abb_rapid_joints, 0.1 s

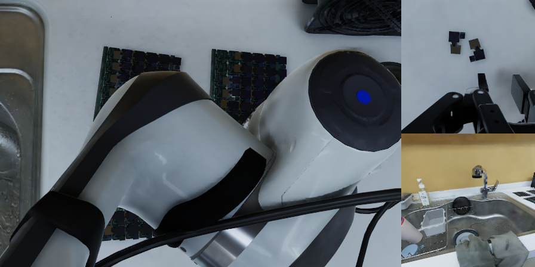R joints -15 27 -19 -103 13 128 -3, 548 -339 42, 0 3 -100, 61 79 2, 29. Camera 453 -208 699, 23 -13 -97, -3 -99 12
MoveAbsJ [-15.0,27.3,-19.1,-103.3,13.0,128.3,-3.2], vmax, fine, tool0;
g_MoveTo 29.4;

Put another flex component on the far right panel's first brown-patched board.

MoveAbsJ [-15.3,25.4,-19.1,-106.6,10.7,130.8,-8.9], vmax, fine, tool0;
g_MoveTo 29.1;
